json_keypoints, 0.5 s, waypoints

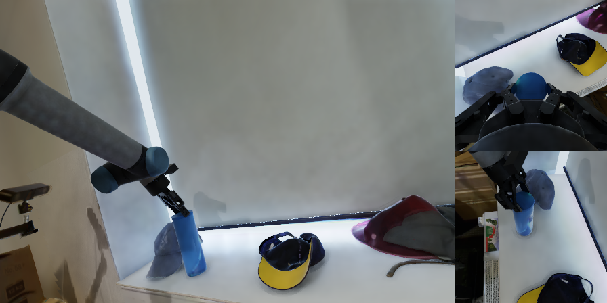R 554 202 212, 40 -15 -90, -35 -94 0, 71. Camera 13 -459 364, 81 59 2, 58 -78 -26
{"arm": {"points": [505.5, 219.6, 320.4, 569.3, 244.5, 212.0, 537.8, 159.5, 211.8]}}

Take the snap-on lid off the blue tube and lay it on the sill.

{"arm": {"points": [504.2, 215.9, 311.8, 561.6, 224.9, 203.7, 544.5, 177.5, 202.5]}}
